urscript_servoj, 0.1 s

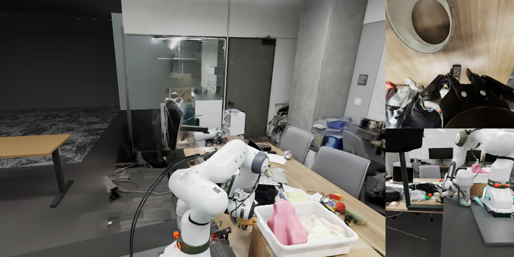R joints 28 68 6 -107 -22 188 -18, 438 383 18, 9 24 -97, -94 33 0, 42. Camera -202 -659 1029, 26 92 -28, 96 -27 0
servoj([0.4865, 1.1898, 0.1063, -1.8694, -0.3879, 3.2845, -0.3058])
rq_move(129)

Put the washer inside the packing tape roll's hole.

servoj([0.4827, 1.1818, 0.1078, -1.8762, -0.3911, 3.2773, -0.3050])
rq_move(128)
